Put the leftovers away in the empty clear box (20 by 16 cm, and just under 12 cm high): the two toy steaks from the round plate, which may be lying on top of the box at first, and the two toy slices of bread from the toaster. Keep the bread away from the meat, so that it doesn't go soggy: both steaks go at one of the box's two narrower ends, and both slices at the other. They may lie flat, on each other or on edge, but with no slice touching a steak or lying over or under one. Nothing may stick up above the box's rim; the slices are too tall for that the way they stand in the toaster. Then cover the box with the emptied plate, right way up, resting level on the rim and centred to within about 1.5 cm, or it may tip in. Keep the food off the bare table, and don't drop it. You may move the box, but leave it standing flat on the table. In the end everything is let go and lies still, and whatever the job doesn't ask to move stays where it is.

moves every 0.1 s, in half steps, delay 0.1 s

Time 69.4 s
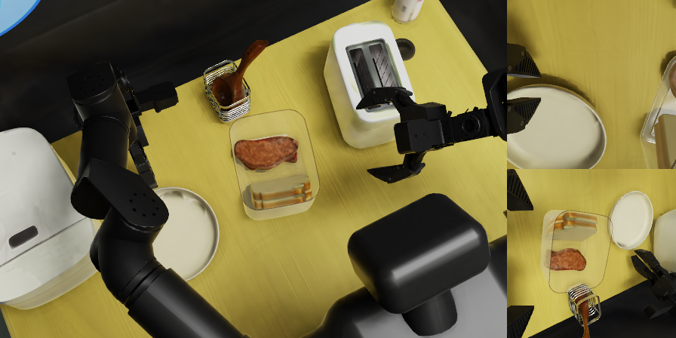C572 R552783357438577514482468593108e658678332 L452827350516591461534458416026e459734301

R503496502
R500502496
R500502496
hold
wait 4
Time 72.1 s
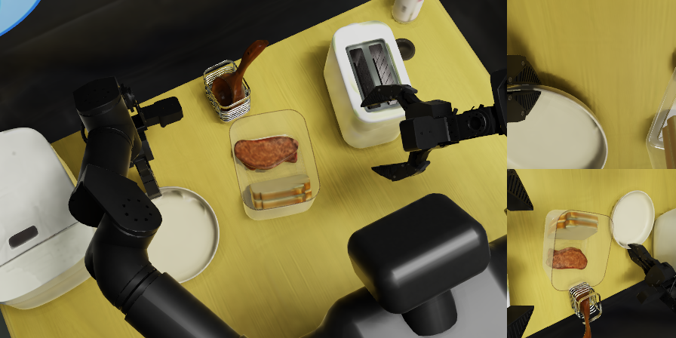C572 R553782357438577515482468593108e660678330 L453835346516591461534458416007e456736299

L500468500500490500493
L502468501500490500493
L502468501498486499493
L502468501498482499493
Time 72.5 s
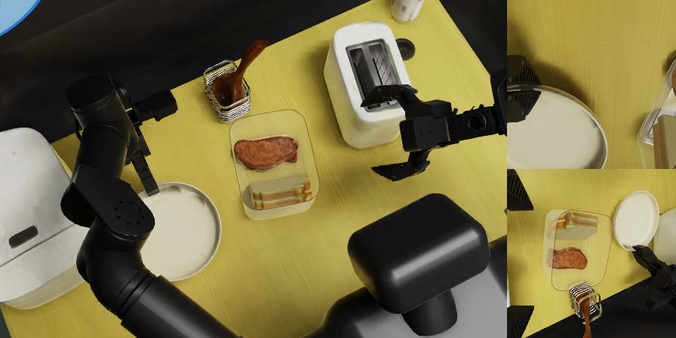C572 R553782357438577515482468593108e660678330 L453829346518591462540458418007e455731297

L502468501501482498493
L503468502501482498493
L502468504500482500493
L502468504502482501493
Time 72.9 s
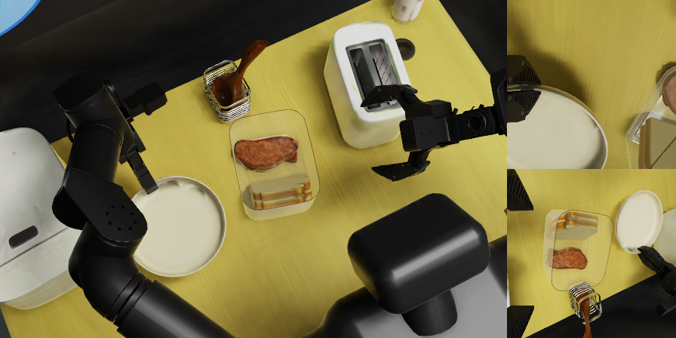C572 R553782357438577515482468593108e660678330 L453822345524590465551457426007e453727294

L503466502503482499493
L503466502501482498493
L502468504500482500493e499474494
L502468504500480500493
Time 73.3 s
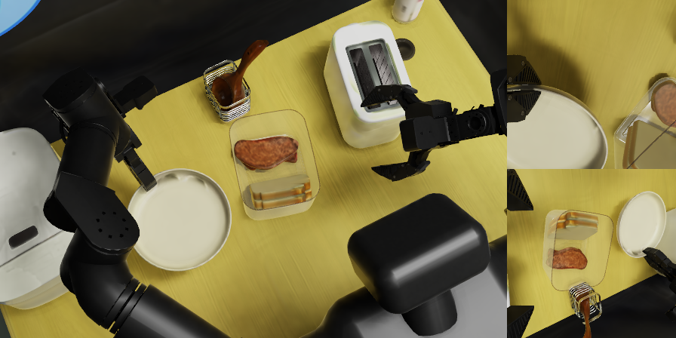C572 R553782357438577515482468593108e660678330 L453817345528591468560458432007e451723292

L499468502500482500493
L502468501500482500493
L502468501500482500493
L505466503501482498493
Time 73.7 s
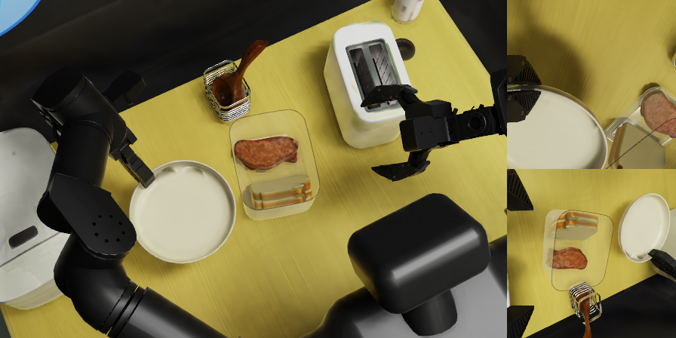C572 R553782357438577515482468593108e660678330 L453811345532591472569458441007e451719290

L502468504501482498493
L502468504501482498493
L502468504502482501493
L502466504502482501493
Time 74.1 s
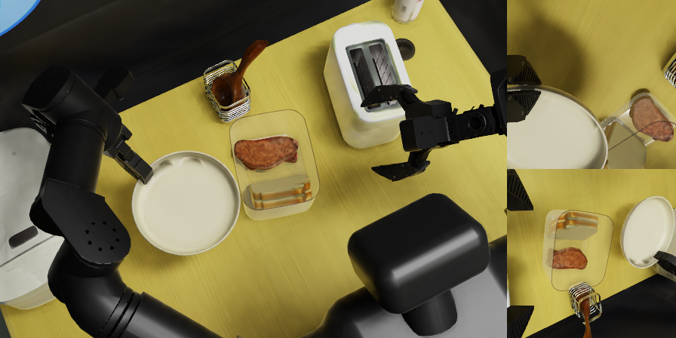C572 R553782357438577515482468593108e660678330 L453804346536591478577458452007e450715287

L505466503501482498493
L503466502501480498493
L502472504501484498493
L502484504501494498493
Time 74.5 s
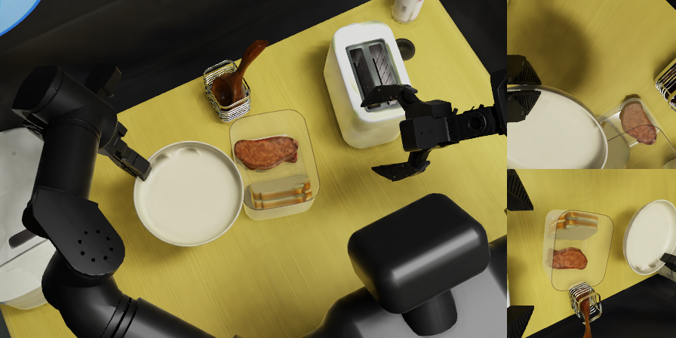C572 R553782357438577515482468593108e660678330 L453799345538591482583458463007e449712285

L503494502
L502496501
L502496501
L502496501
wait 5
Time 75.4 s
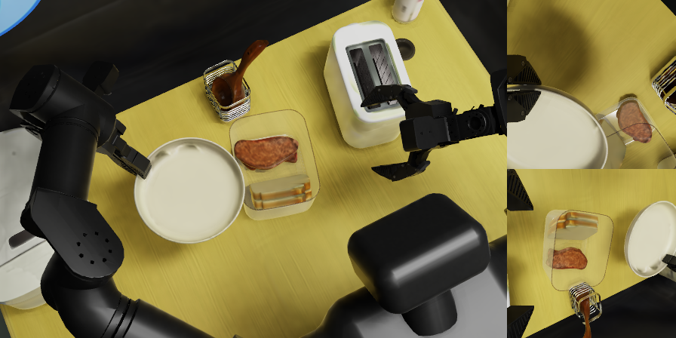C572 R553782357438577515482468593108e660678330 L454797346539591484583458464007e449712286

L518502521502500501493e509504515
L566510564504500505493e531514551
L632522602e559530586
L684528602502502497493e578544600
L688530574498502492493e575548584
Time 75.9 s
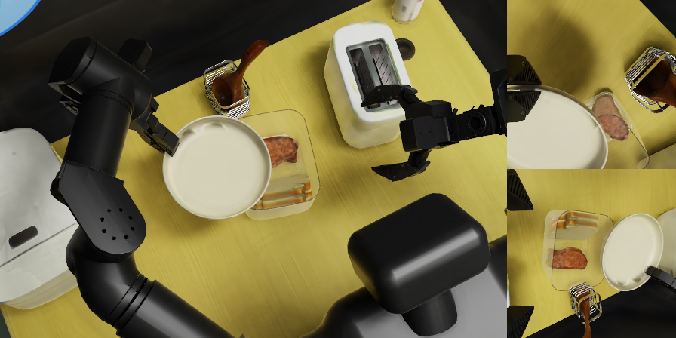C572 R553782357438577515482468593108e660678330 L466799358536592486585461465007e455714294

L634520536497502491493e555536555
L561510513499500494493e524518522
L507504504
hold
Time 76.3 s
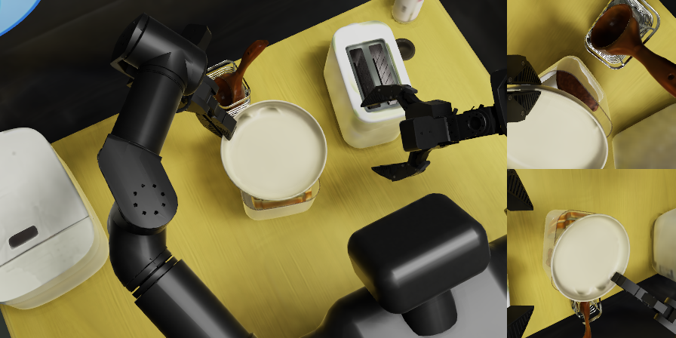C572 R553782357438577515482468593108e660678330 L493802367540590485583457464007e466721305

L503504499
L504504498
L503504499
hold
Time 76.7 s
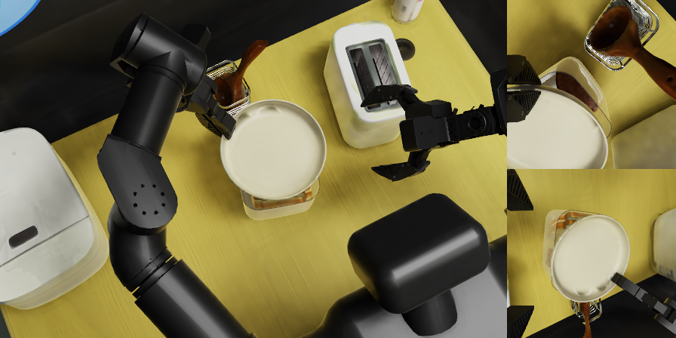C572 R553782357438577515482468593108e660678330 L493803368540590485583457465007e466721305

hold
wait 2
L501512498
L502524497
L502526497
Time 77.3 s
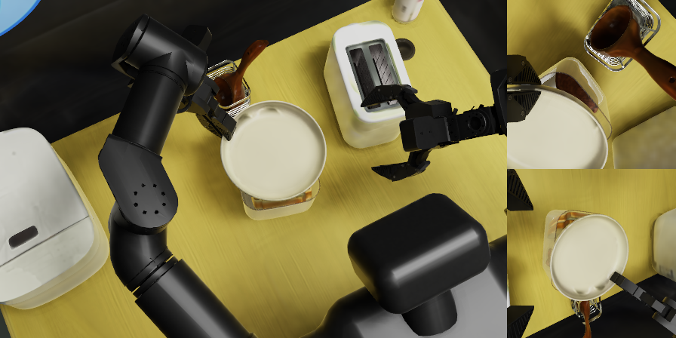C572 R553782357438577515482468593108e660678330 L493804367540591485583458465007e466722306

L501522498
L500510500499500497521
L500500500499500497521e504490500
L497500501500500500518e506486502
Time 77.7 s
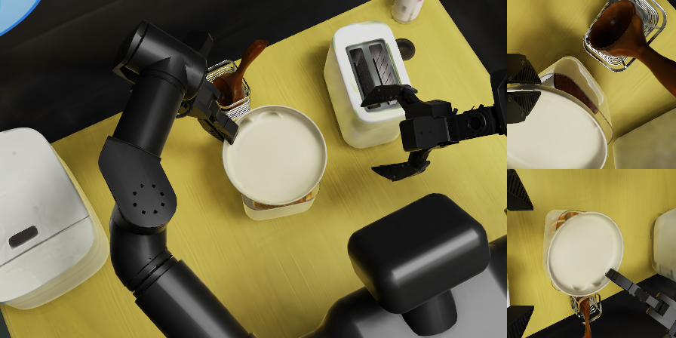C572 R553782357438577515482468593108e660678330 L494808367542590484582456465014e465724306

L492498502501500503508
L488488504
L487478506
L486472507502500501540
